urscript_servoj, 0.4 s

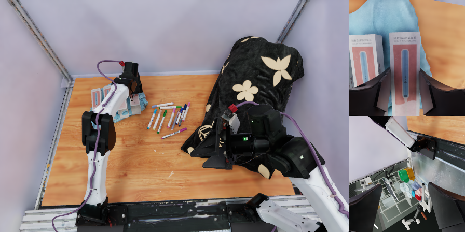R joints 32 61 79 -56 -41 64, 129 -64 364, 13 87 -47, -11 -46 -88, 82. L joints -11 140 122 -31 -15 -16, 596 220 64, 64 14 -75, 19 -98 -1, 48. Camera -34 21 902, 49 -2 -87, -2 -100 1
servoj([0.5641, 1.0669, 1.3751, -0.9835, -0.7184, 1.1102]) # right
rq_move(19) # right
servoj([-0.1998, 2.4520, 2.1243, -0.5465, -0.2691, -0.2861]) # left
rq_move(117) # left

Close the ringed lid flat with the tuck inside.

rq_move(17) # right
servoj([-0.1979, 2.4599, 2.1268, -0.5471, -0.2592, -0.2869]) # left
rq_move(141) # left
